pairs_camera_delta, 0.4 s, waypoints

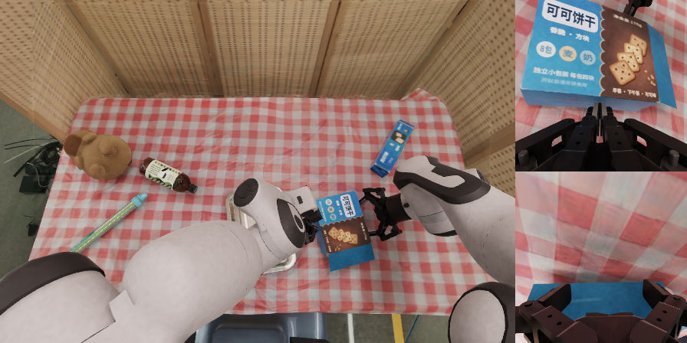R 324 145 862, -53 37 77, 26 93 -27, 85. L 163 168 826, 58 38 72, 22 78 -59, 2. Camera 884, 0 -36 -93

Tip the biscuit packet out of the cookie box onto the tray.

R: position x=-24 y=+11 z=+2 rotation rx=-7.3 ry=-1.5 rz=-1.5 grip=-1 | L: position x=+31 y=-9 z=-11 rotation rx=-2.6 ry=+3.3 rz=-0.6 grip=-1
